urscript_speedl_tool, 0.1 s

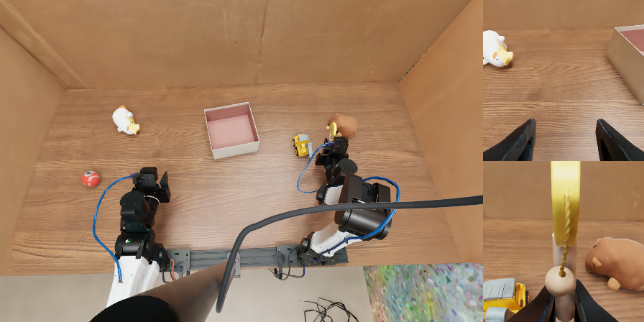R 336 777 402, 7 19 98, 100 -7 -5, 12. L -271 740 251, -1 39 92, 100 0 1, 48. Camera 893, 1 92 38, 100 -1 0

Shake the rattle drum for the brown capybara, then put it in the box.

speedl(in_tool([-0.055, 0.060, 0.037, -0.44, -0.07, 0.13]), a=5) # right
rq_move(255) # right
speedl(in_tool([0.000, 0.000, 0.000, 0.00, 0.00, 0.00]), a=5) # left
rq_move(123) # left
